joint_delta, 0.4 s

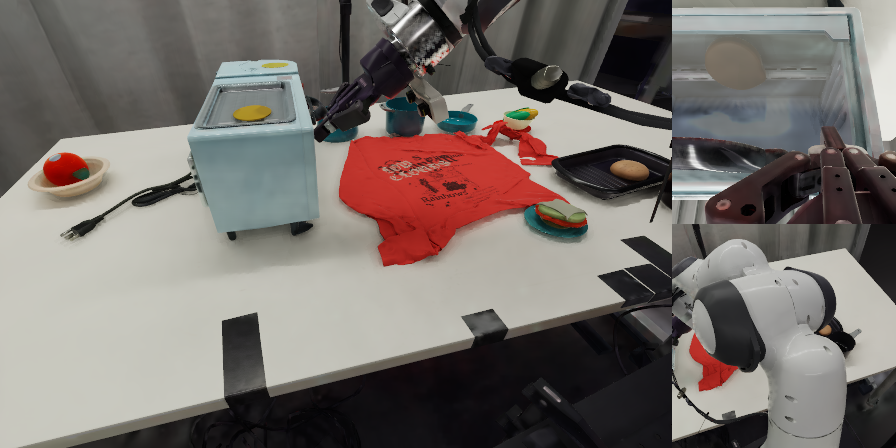R joints -28 27 39 -117 57 143 -117, 624 214 175, 18 74 -65, -97 24 0, 0. Camera 137 378 391, 73 -28 -62, -38 -93 -3

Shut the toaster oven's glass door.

R487499500497501489491500
